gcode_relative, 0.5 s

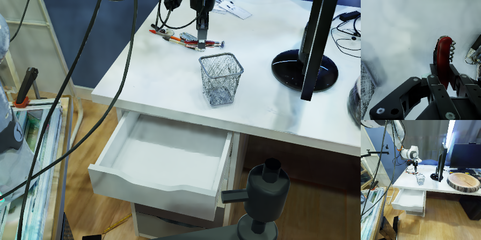R 463 476 73, 0 0 -100, 15 99 0, 23. Camera 280 -536 708, 9 73 -68, 99 -12 0

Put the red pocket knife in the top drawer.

G91 G1 X-100.2 Y-99.6 Z5.9 A0.5 B-2.4 C11.5 S0.0
